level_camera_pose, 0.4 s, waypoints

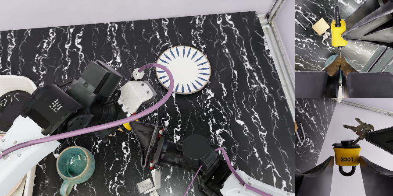R -38 660 215, -92 18 34, -24 -96 -12, 47. L -85 622 210, 39 89 25, 53 1 -85, 2. Camera 847, -1 91 42, 100 1 0
R490665304408518534476404488047 L479655302539589525553501415002

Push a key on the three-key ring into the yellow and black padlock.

R491665304408518534476404488000 L478657303539589525554500416000
